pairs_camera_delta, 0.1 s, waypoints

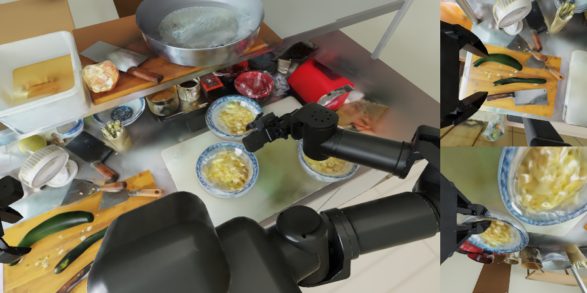R 115 -62 894, -35 1 94, -47 -87 -17, 8. L -490 226 607, 11 48 87, 58 68 -44, 89. Camera 819, 0 -55 -83

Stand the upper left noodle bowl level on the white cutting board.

R: position x=+80 y=+27 z=-15 rotation rx=+0.9 ry=+1.6 rz=+3.7 grip=-8 | L: position x=+0 y=+0 z=+0 rotation rx=-0.3 ry=+0.2 rz=+0.2 grip=-1
